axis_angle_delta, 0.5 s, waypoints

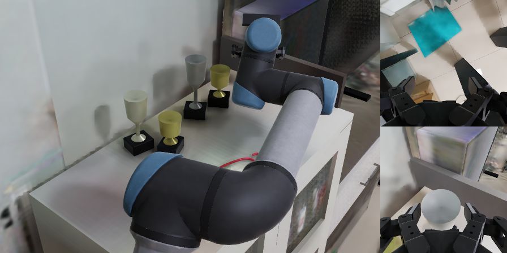R 216 -1164 137, 27 -77 -58, -95 -32 0, 68. L 329 256 9, 0 -1 -100, -66 -75 1, 85. Camera -119 -2 724, 34 -75 -57, -91 -42 0

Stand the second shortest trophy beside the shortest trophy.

right position: 0.2 0.0 -0.3; gripper: 3.5
left position: 0.0 0.0 0.0
